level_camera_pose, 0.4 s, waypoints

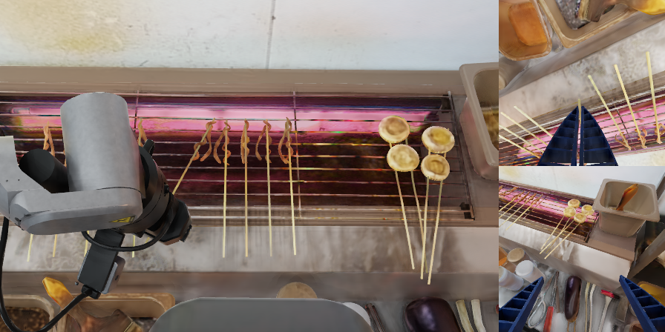R 405 753 229, -33 59 74, 91 1 40, 102. L -97 840 352, 8 98 18, -91 0 40, 3. Camera 1043, 3 88 47, 100 -4 0
R601688307467559574591501540102 L476710338508598518409500540003

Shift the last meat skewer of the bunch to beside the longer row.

L476705339508598519408500540000
